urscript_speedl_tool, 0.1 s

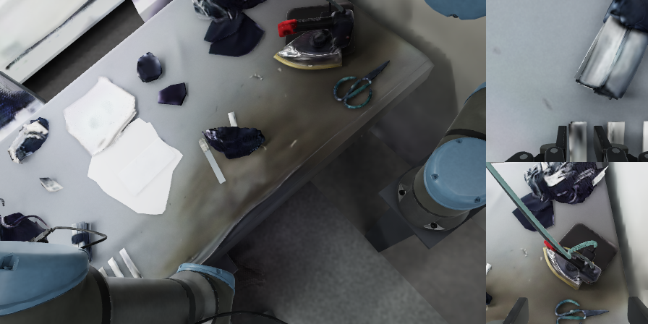R 89 436 520, -26 88 40, 83 -2 56, 88. L -610 837 3, 0 100 0, 78 0 63, 27. Camera 864, -21 92 33, 98 22 0

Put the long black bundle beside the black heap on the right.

speedl(in_tool([0.000, 0.000, 0.000, 0.00, 0.00, 0.00]), a=5) # right
rq_move(0) # right
speedl(in_tool([0.000, -0.002, -0.057, 0.00, 0.00, 0.00]), a=5) # left
rq_move(57) # left
